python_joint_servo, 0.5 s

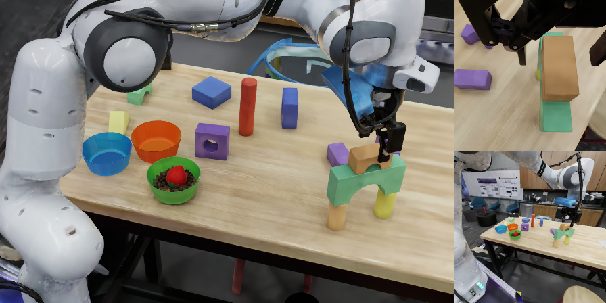R joints -18 15 -25 -98 8 113 0, 493 -407 196, 1 -1 -100, -71 -70 0, 78. Camera -498 -585 983, 69 35 -64, 45 -89 0
arm.servo_j([-0.307, 0.261, -0.436, -1.708, 0.146, 1.977, 0.005])
arm.gripper.move(0.078)

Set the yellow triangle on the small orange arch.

arm.servo_j([-0.178, 0.004, -0.331, -1.927, 0.016, 1.955, 0.050])
